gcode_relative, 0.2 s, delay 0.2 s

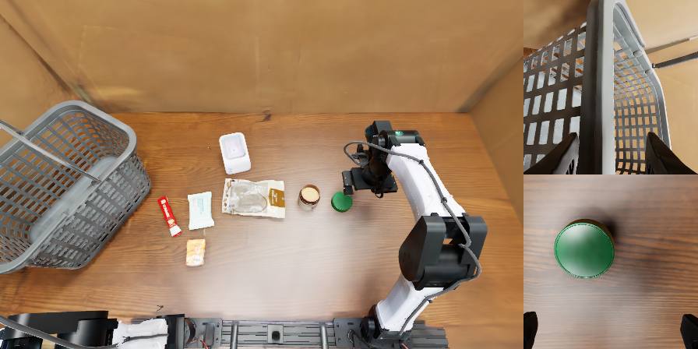R 367 -253 120, -1 0 -100, 2 -100 0, 92. L 117 655 294, 90 32 -29, 38 -24 89, 40. Camera 31 38 858, 47 1 -88, 0 -100 -1

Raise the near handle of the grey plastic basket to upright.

T1 G91 G1 X0.0 Y0.0 Z0.0 A0.0 B0.0 C0.0 S91.8
T2 G91 G1 X-0.1 Y-0.1 Z-0.3 A0.0 B0.0 C0.0 S39.9
